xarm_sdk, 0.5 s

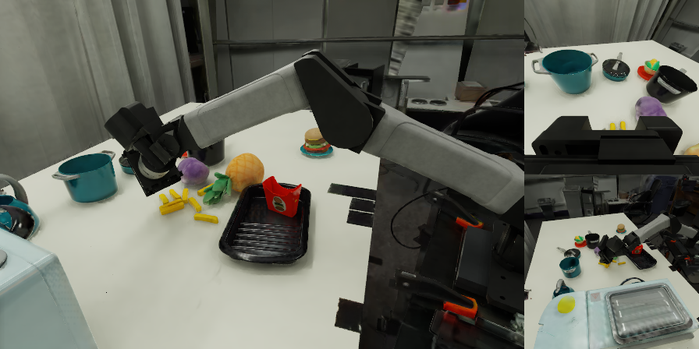R 643 139 44, 78 -36 -50, -33 -93 16, 25. Camera 103 480 380, 53 -71 -47, -81 -58 -4
arm.set_servo_cartesian([642.7, 139.3, 43.7, 162.2, -58.1, -4.1])
arm.set_gripper_position(289)

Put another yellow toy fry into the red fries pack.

arm.set_servo_cartesian([636.0, 137.8, 16.6, 160.1, -55.5, -1.8])
arm.set_gripper_position(295)
